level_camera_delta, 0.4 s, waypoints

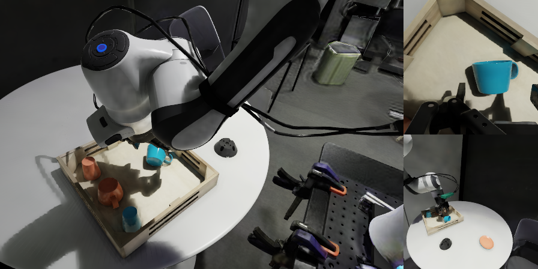R -80 468 438, 10 93 36, 98 -3 -20, 75. Camera 542, 7 68 73, 100 -10 0

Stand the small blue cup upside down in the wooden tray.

R500507486544502493501
